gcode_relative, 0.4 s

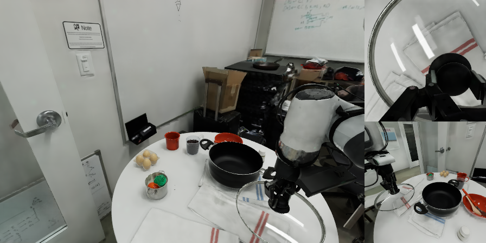R 425 53 159, -3 0 -100, 58 81 -2, 46. Camera 446 528 617, 53 -72 -45, -80 -60 1

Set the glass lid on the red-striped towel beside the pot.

G91 G1 X-2.1 Y2.0 Z-46.8 A0.0 B0.0 C-0.2 S6.1
